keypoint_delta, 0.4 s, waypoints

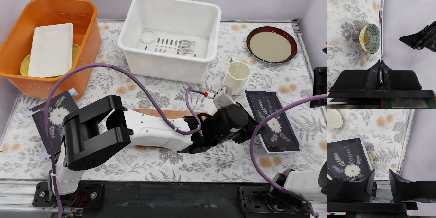R 445 608 357, 2 91 41, 100 -3 1, 40. L 272 646 294, 78 40 48, 44 -90 4, 2. Camera 775, -1 88 48, 100 1 0

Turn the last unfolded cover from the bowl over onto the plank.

R500500500504500500496500500 L399435513492528489488507508
